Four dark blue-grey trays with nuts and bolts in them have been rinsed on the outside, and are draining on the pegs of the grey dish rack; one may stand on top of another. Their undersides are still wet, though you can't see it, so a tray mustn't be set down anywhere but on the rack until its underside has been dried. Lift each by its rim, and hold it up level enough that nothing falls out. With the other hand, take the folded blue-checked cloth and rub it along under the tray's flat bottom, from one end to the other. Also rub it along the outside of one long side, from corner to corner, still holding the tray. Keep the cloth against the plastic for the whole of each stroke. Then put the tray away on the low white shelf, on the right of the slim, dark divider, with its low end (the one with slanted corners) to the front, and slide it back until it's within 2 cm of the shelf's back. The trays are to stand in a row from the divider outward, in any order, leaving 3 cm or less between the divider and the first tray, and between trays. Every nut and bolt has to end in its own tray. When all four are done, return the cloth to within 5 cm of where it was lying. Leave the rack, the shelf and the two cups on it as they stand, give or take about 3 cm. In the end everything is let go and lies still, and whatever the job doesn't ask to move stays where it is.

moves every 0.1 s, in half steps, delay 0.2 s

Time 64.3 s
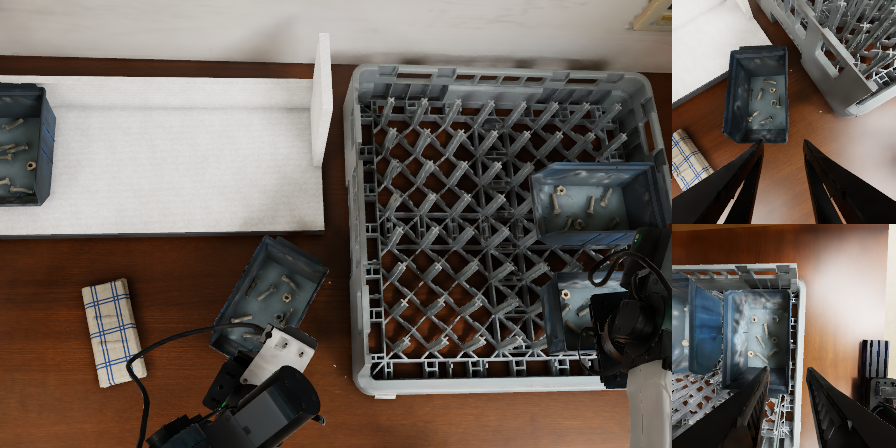C570 R603685275544590505503504400040 L499704271522583552589506454041

hold
L505508509
L512518517
L524540534
L529556545
L522562548
L516562543
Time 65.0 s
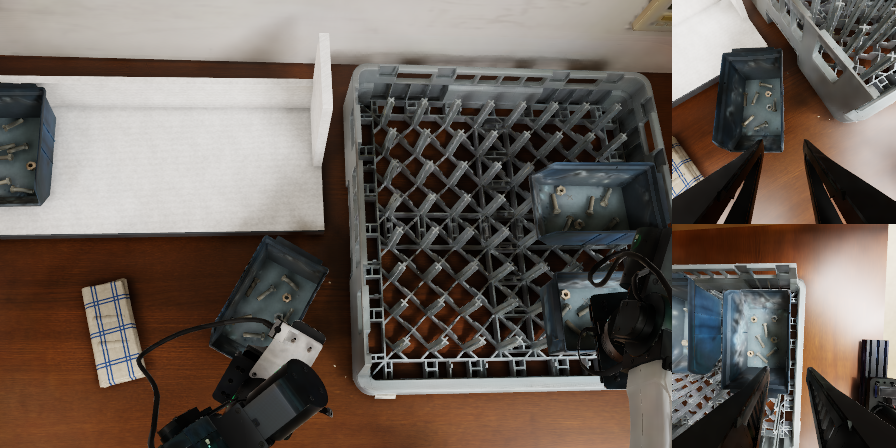C570 R603685275544590505503504400040 L503709275523582552589505454041

L515556539
L513556540
L508546531
L504538524
L502520514
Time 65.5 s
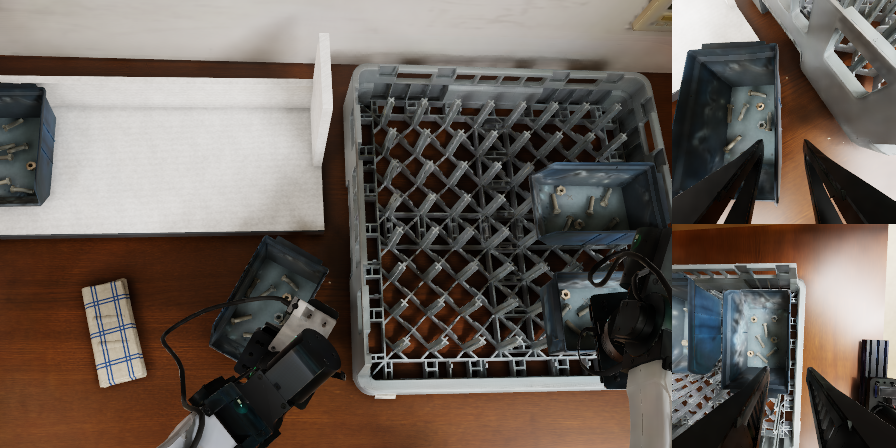C570 R603685275544590505503504400040 L507721283522583552589505454041

L501510508
L498506507
L498506507
L497506505
L497506505
L497506503500498500460
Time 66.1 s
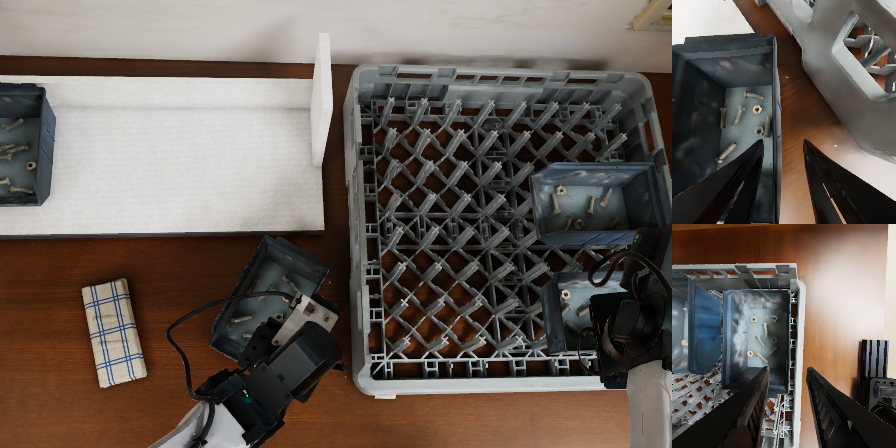C570 R603685275544590505503504400040 L508723284522583552588505453041

L496506501500498500460
L496504501500498500485
L497504499
L497504499
L497502499
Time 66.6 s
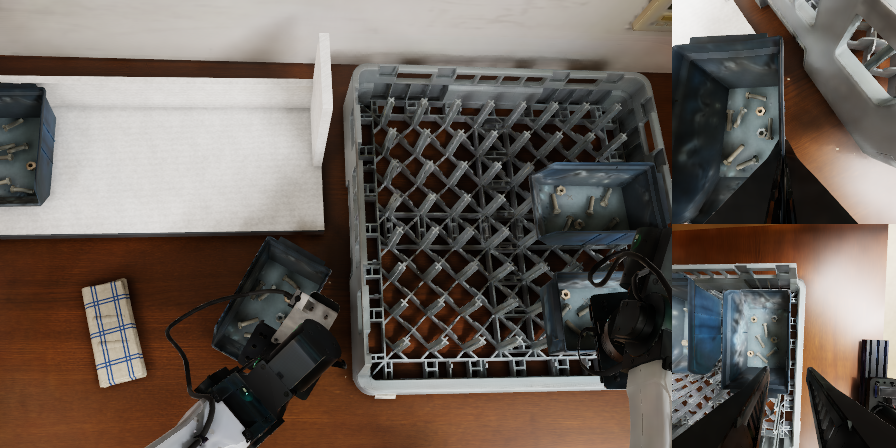C570 R603685275544590505503504400040 L507723285522582552588505454002

L497502499
L497502499
L497494499
L497486499
L497464499
L497440499
L486420509502496499498
L480404521506492494498
L453404549511484490498
L430412563513478489498
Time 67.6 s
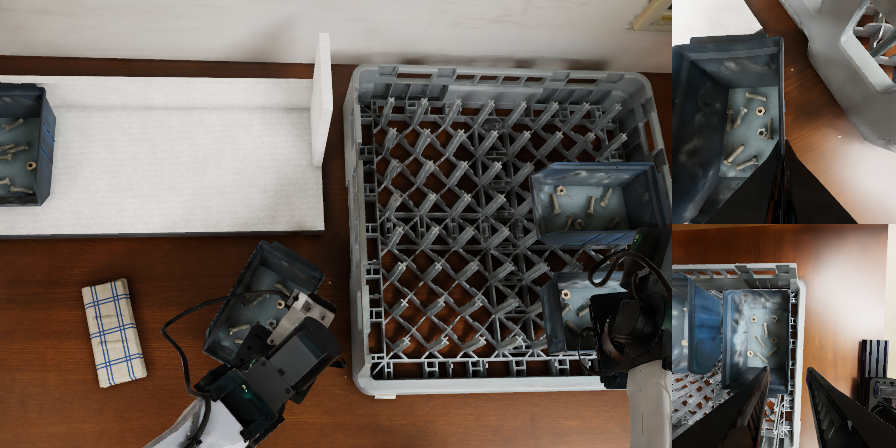C570 R603685275544590505503504400040 L503719283517587547589508455002

L403434569512472492498
L390452569511472494498
L385460566510474497498
L381466561508474499498
L383468561508476499498
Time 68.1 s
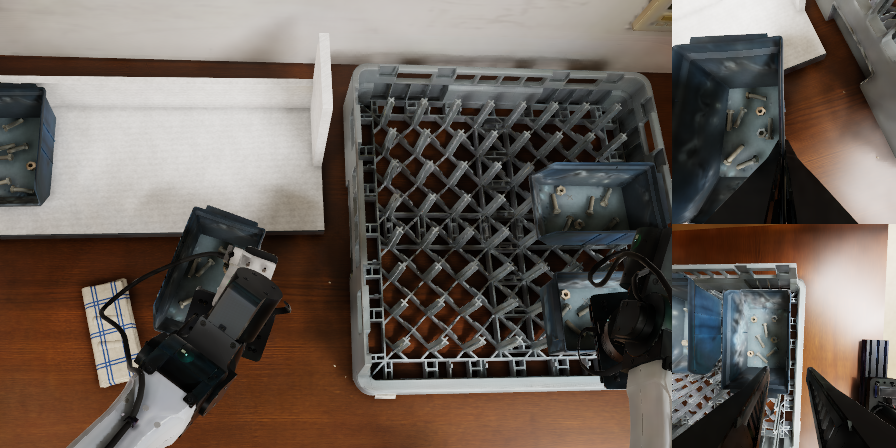C570 R603685275544590505503504400040 L479713298507585552597505478002

L384468563508476499498
L387470568510476499498
L394474574510478499498
L414492572508482499498
L431506566506488500498
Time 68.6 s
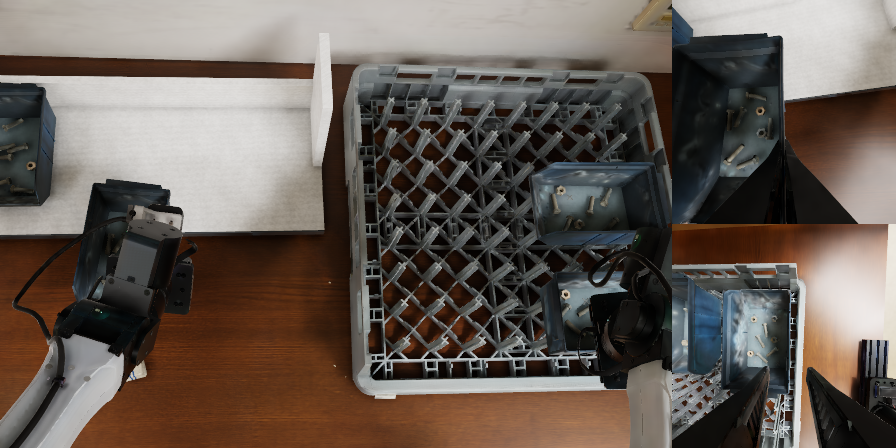C570 R603685275544590505503504400040 L455712309496584554600505499002

L463508550506496500498
L483504539
L498490528507502502498
L503480522507502502498
L502476518506502500498
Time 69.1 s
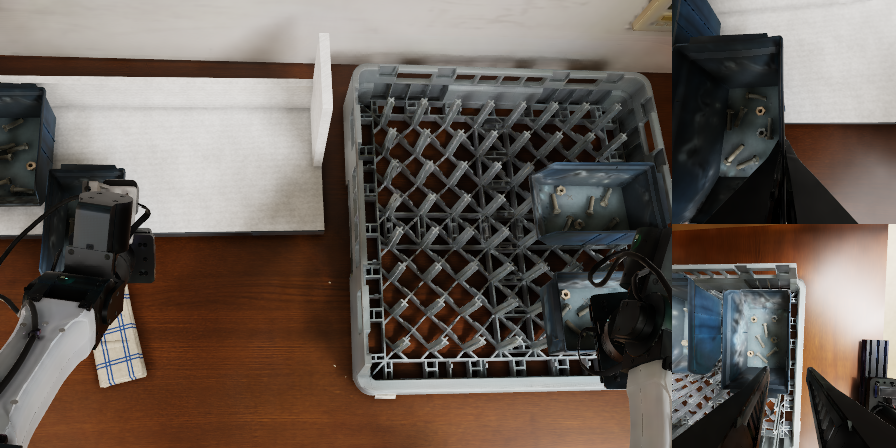C570 R603685275544590505503504400040 L445718316492585553600505506002

L502476518506502500498
L502476518507502502498
L501476516507502502498
L502480512506502500498
L500486506
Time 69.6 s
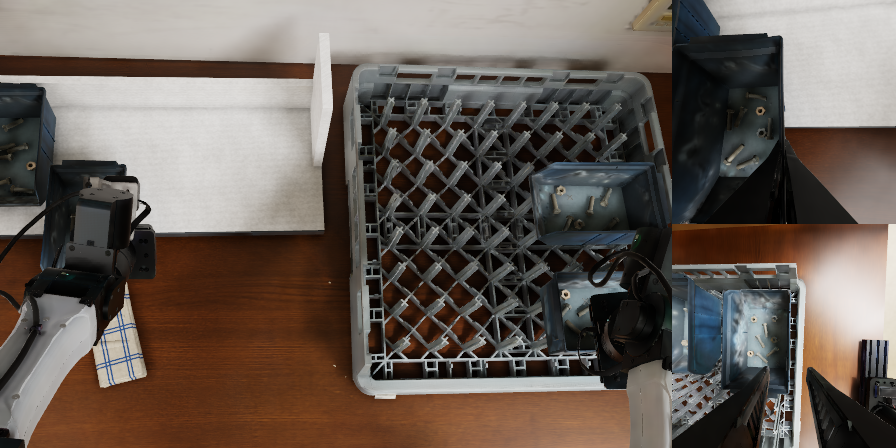C570 R603685275544590505503504400040 L446717318493584554600505506002

L501488504
L501490504
L501490504
L501490504
L501490502
L501490502
L501492502
L501492502
L501492502
L500494500
L500496500
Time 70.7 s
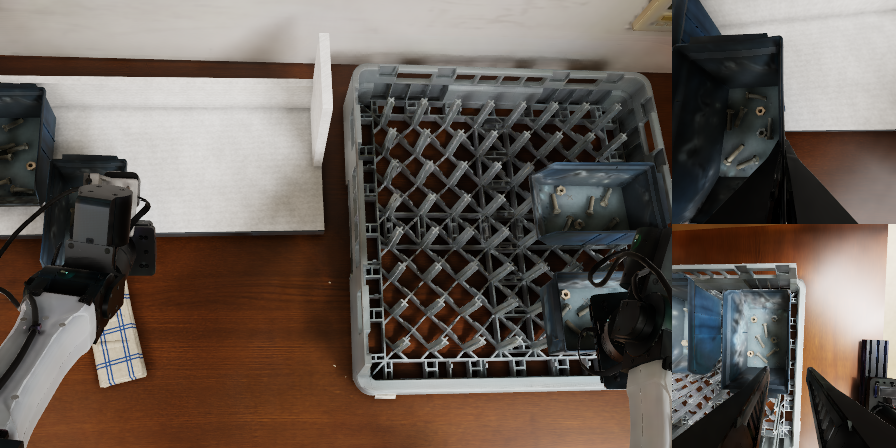C570 R603685275544590505503504400040 L446716318493583555600505505002

hold
hold
hold
L497504518
L496506535
L491516570
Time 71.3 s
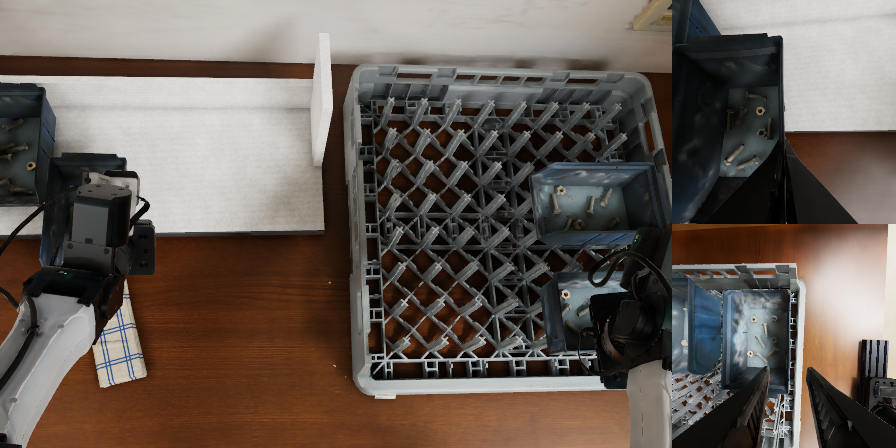C570 R603685275544590505503504400040 L446715319493582556600505505002

L489542590492500502498
L486560588486500502498
L487562582484500503498
L490554573488502502498
L490546566492502502498
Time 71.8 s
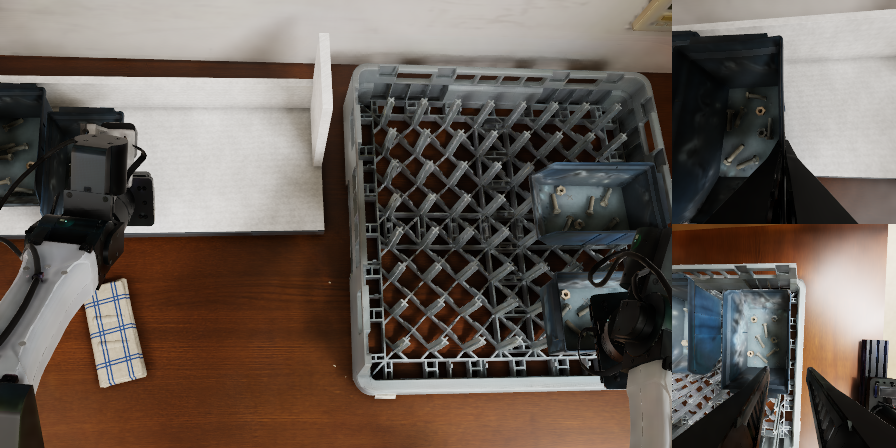C570 R603685275544590505503504400040 L444714340492581559600505506002

L493546542490502501498
L494550527488502502498
L497550509488502502498
L498550501488502502498
L499548492487502500498
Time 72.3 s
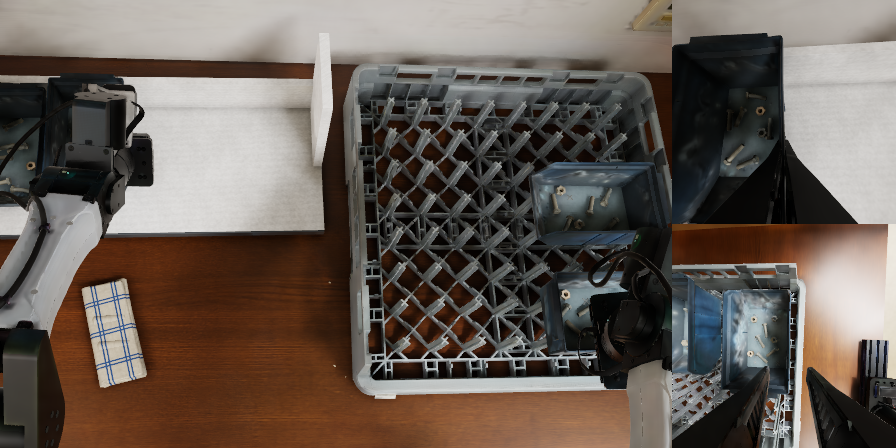C570 R603685275544590505503504400040 L442714350492580560600505506002

L499548492487500500498
L499548490488500502498
L499548492488500502498
L499542490490500501498
L500526494494500500498
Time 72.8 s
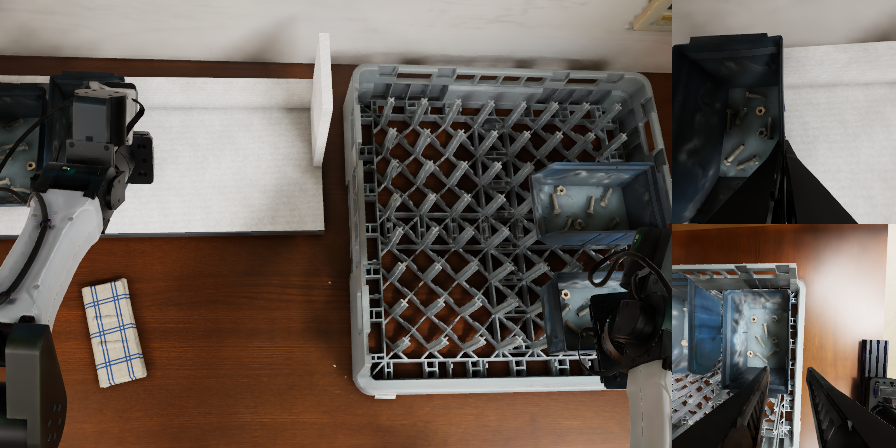C570 R603685275544590505503504400040 L442716350493581558600505505002

L499508498
L499506498
L499506498
L499506498
L499506498
L499506498
L499506498
L499506498
L499506498
L499506498
L499504498
L499504498498500501540
L499504498498500501540
L501502497500500500522
L502498499
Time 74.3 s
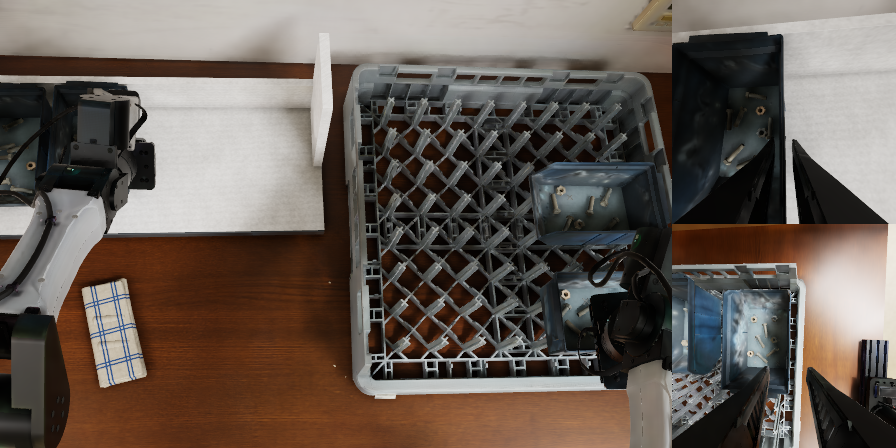C570 R603685275544590505503504400040 L442720349492583555600506505041

L504496499
L502496499
R508516499 L503478489
R516532497 L503460476
R529564493 L504432459
R533594485494498502500 L505400450
R531600486493496504500 L507384458508500499500
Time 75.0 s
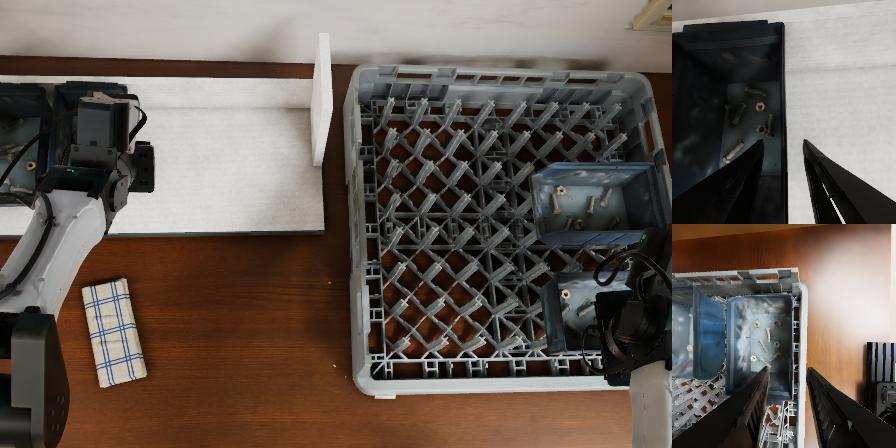C570 R607688277546589507501508400040 L442720346492585552600506505041

R524598488492494507500 L507392464508500499500
R514582491490492507500 L506438452504498499500
R504570492490492507500 L506476441499494498500
R496546495494492506500 L506504401494488496514
R491532492496494508500 L510510375494484496514
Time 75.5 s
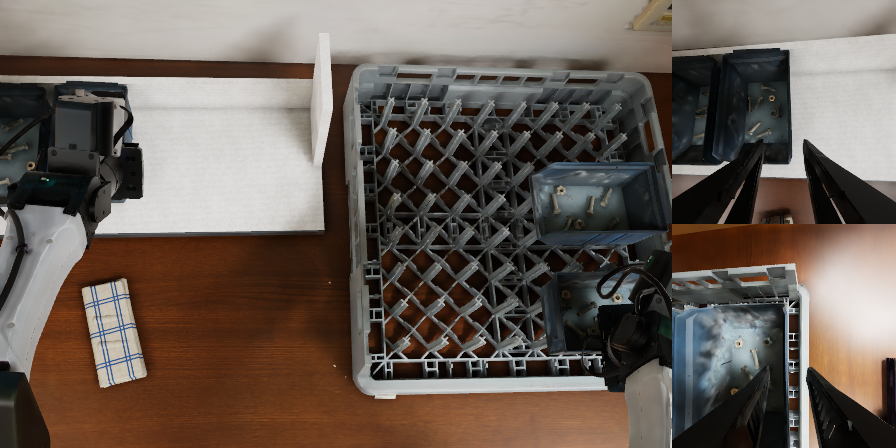C570 R615703276547588506501506400040 L441707335492585552600506506045

R489524493496494508500 L514506353494480494518
R489522493496494506500 L515502350496478493512
R488522495496496506500 L512506347496474493516
R490522495497496505500 L510514348496474493511
R491518497497496505500 L508518348496474493515
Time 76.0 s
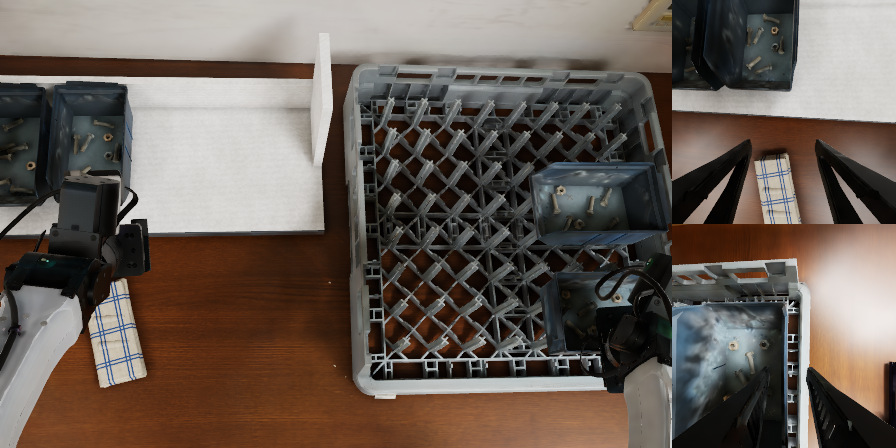C570 R615704276546589506502505400040 L443712307491589544599503515072

R493510498 L506522349493474492511
R496504499499498503460 L503518379494476494509
R497504499501500502460 L503512411496480495505
R499502498500500500484 L501506451501486497500
R499504496 L499502471502490499500
